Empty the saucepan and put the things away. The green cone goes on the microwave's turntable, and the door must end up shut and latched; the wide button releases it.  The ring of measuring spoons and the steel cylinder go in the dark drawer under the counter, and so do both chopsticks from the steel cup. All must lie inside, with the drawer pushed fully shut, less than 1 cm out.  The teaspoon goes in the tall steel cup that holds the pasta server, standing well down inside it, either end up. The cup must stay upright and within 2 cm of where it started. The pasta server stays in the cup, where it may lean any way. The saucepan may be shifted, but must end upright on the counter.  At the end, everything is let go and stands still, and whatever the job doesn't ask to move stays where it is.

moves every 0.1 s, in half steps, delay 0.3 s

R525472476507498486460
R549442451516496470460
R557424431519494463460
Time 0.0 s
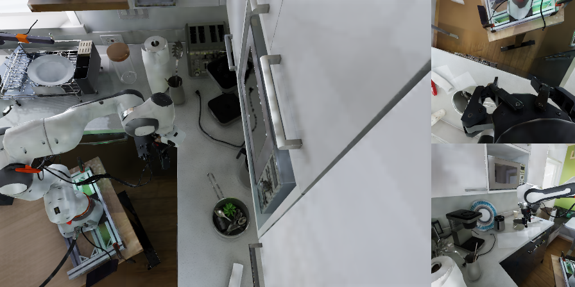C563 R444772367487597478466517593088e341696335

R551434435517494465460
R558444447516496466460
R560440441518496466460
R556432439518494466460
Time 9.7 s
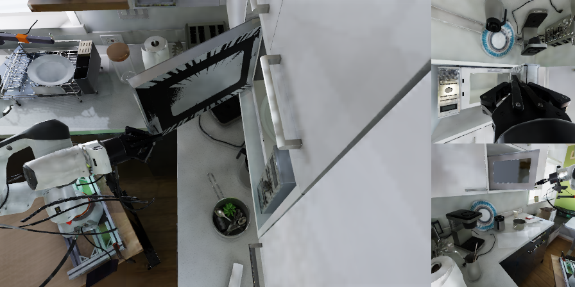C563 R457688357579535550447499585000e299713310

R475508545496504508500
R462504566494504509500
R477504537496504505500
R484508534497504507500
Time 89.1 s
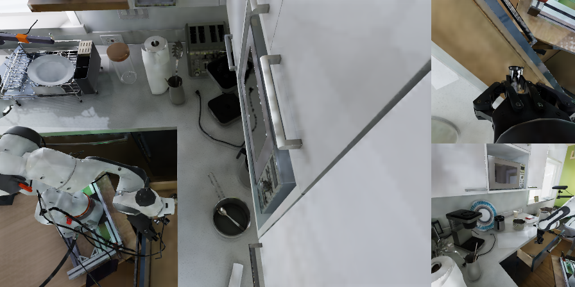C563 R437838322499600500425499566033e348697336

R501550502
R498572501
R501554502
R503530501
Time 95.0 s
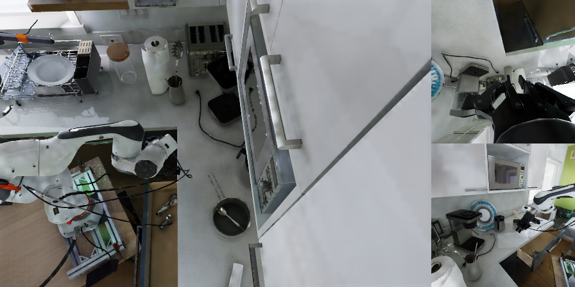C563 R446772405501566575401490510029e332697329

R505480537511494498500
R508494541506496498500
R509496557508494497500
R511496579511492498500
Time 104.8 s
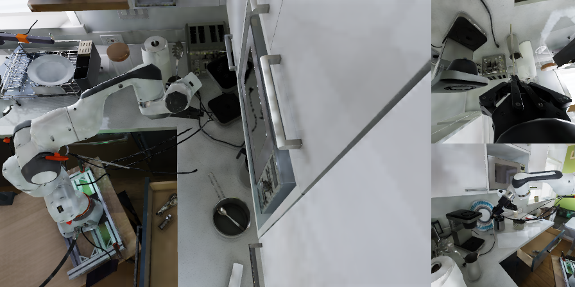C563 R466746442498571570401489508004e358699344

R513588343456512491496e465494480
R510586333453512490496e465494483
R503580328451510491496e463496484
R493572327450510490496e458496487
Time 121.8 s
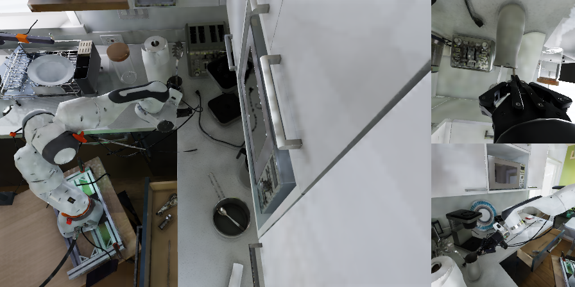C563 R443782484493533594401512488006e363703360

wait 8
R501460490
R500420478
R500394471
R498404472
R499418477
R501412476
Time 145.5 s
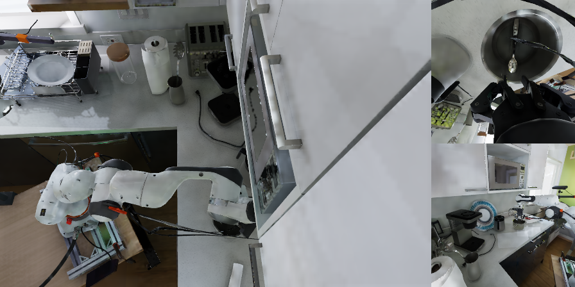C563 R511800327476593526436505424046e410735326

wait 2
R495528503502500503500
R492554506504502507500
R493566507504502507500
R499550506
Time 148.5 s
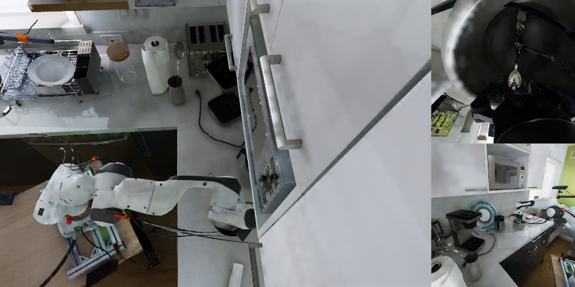C563 R508820329472591530435504424046e411737323

R500500500500500500460
R500500500500500500466
R500500500500500500467
R500500500500500500467
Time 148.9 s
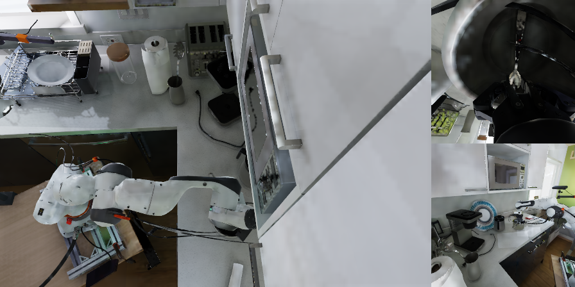C563 R508820328472591530435504424033e411737322

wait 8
R500474500
R501448502
R498414504508502497490
R496404505516502495490
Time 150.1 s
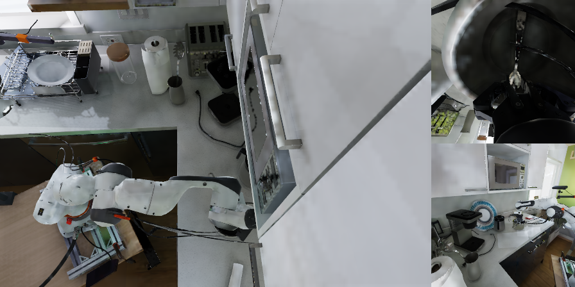C563 R508820328472591530435504424033e410736322

R482416512524508489490
R473430520527514487490
R463446531527518487490e419412482
R463448531527518487490e422426487
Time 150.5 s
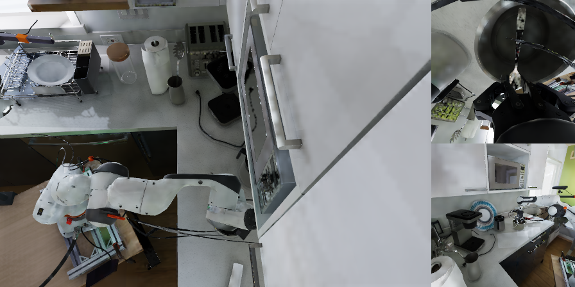C563 R508801330476589539433514427033e405730321

R478474517516512492490
R491496504505504497490
R504508507
R506504501
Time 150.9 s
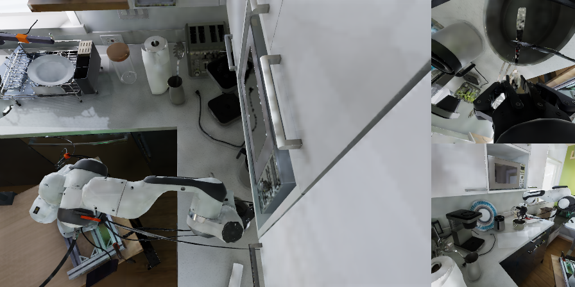C563 R501790335489582556427532440033e394718318

R501498494
R499498496
hold
hold
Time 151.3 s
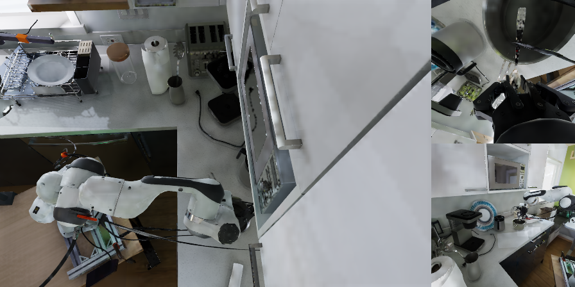C563 R502791335489582556427532439033e392717318

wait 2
R489490527505500504490
R479478552508502509490
R473468568511502509490
R485478539506502506490
R483482535508502504490
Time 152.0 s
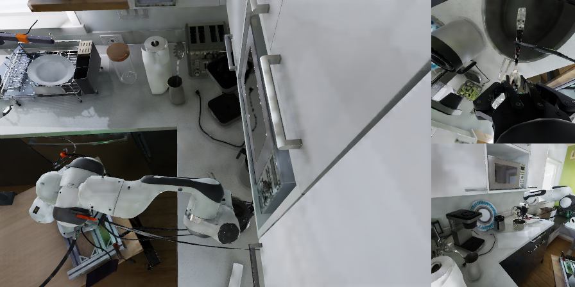C563 R499789340487580558426531441033e391716319

R482478548510502508490
R474470565511502509490
R484478542506502506490
R484482537508504504490
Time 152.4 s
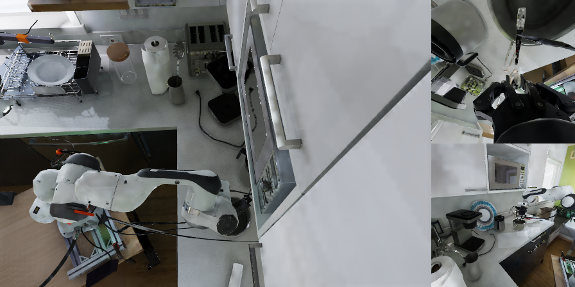C563 R495784350484576563424531443033e389713321

R480478547510504508490
R474470565511502509490
R484478542506502506490
R485482536508502504490
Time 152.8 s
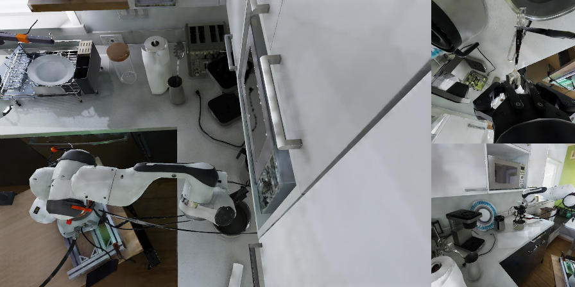C563 R491780360481571567421530446033e387711324

R480478547512504507490
R474470565511502509490
R484480542506502506490
R487480538508502504490
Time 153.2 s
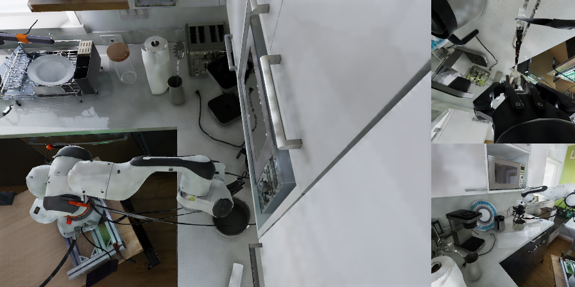C563 R487775370479566572419529449033e384709326

R480476547512504507490
R473470564511502509490
R483478543506502506490
R487482538506502506490
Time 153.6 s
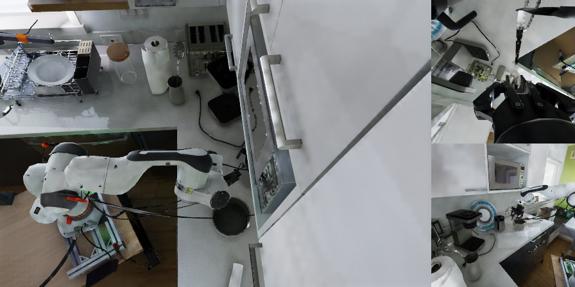C563 R483770380476561576417528452033e382707328

R482478545510504508490
R474470565511502509490
R485480543508502504490
R489484538508504504490
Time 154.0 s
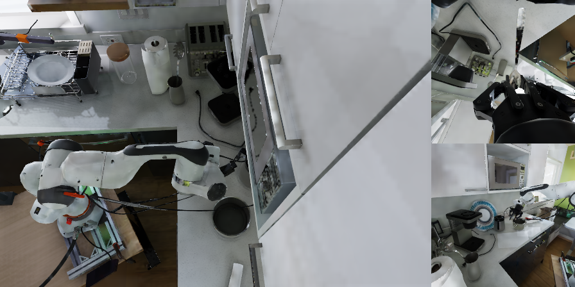C563 R479766390474555579415526454033e379706330

R484480549510504508490
R473474568511502509490
R485482546506502506490
R489488538508504504490
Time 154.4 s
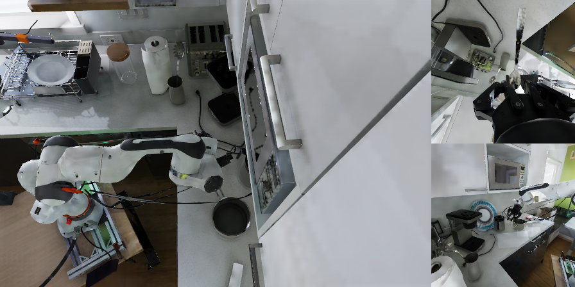C563 R475762401473549583413524457033e377704333

R486484548510504508490
R476482569511502509490
R488486547508502504490
R490490540509504506490
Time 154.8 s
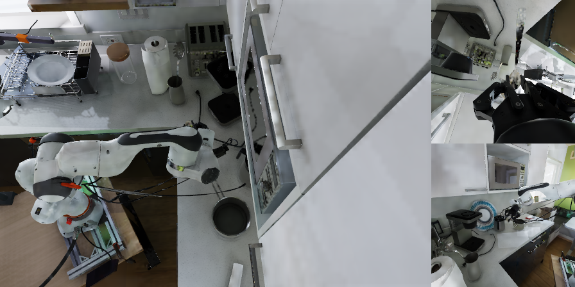C563 R471758411472543586411522460033e375703335

R487488549510504508490
R476488573511502509490
R487490549506502506490
R490492540508502504490
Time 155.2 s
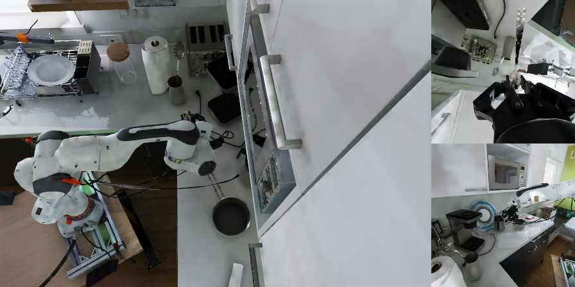C563 R468756422471536589409519462033e373703337

R489490548510504508490
R479492574511504509490
R490496550508502504490
R493494540509502506490
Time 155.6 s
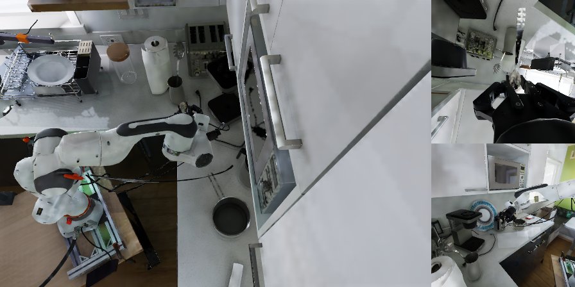C563 R464754433470530591408517464033e373703339

R490492547511504509490
R481494573511502509490
R488496551505502504490
R494492542508502504490
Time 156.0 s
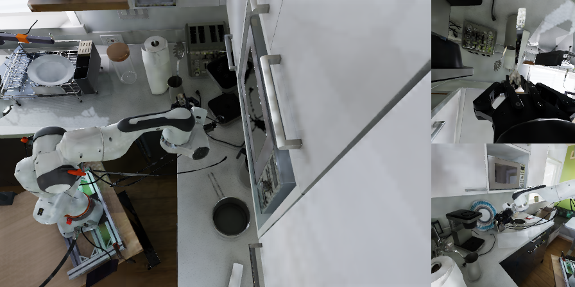C563 R461754444470523593407514467033e373703341

R491492549513504508490
R483494571514504510490
R490498550506502506490
R494492542508502504490
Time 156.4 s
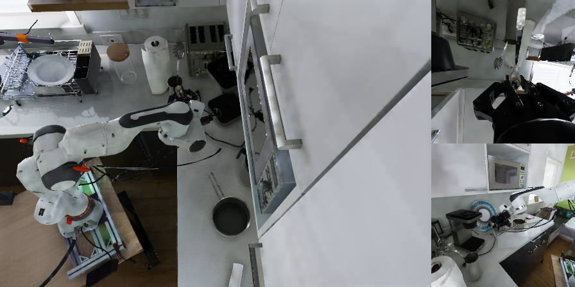C563 R458753455471516594406511469033e374704343

R493490550510502508490
R482496574511504509490
R490496550508504504490
R494490542509502506490
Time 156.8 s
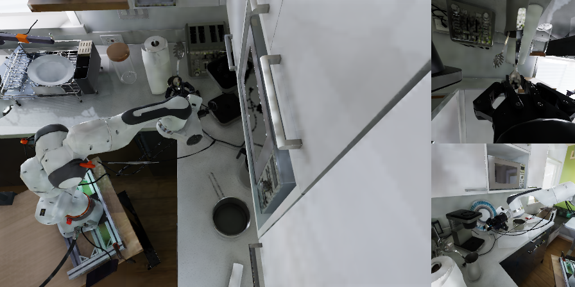C563 R455752467471509595405508471033e376705345

R494490549511502509490
R486494569511502509490
R490496550508504504490
R497490531507502503490
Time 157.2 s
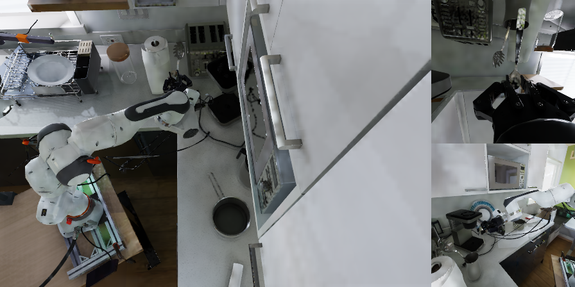C563 R451751478472502596404504472033e379707347

R499492527508502504490
R495496537508502504490
R495498532505502504490
R499492520
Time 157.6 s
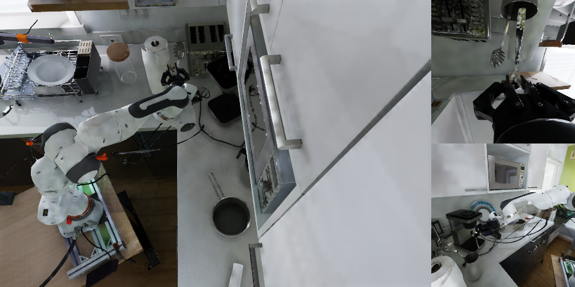C563 R449751487474497596404502474033e382709349

R503492515504502502490
R501496516
R499498517504502502490
R501494516
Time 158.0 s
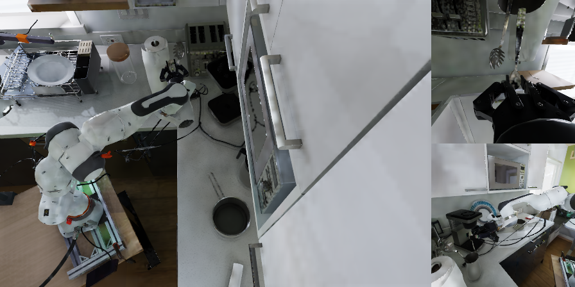C563 R448751492475495597403500475033e384710351

R500494514504502502490
R501496509
R503498505
R506496501
